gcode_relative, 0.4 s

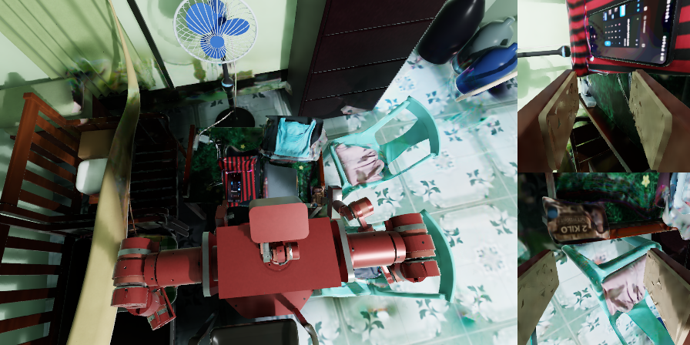R 282 -317 212, 48 -4 -88, 87 -8 48, 51. L 305 196 149, 88 -14 -45, -44 8 -89, 28. Camera -35 42 1453, 36 -2 -93, -9 -100 -1

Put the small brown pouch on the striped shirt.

T1 G91 G1 X0.0 Y0.0 Z0.0 A0.0 B0.0 C0.0 S50.2
T2 G91 G1 X-28.6 Y20.0 Z51.4 A1.3 B1.0 C-6.8 S28.4
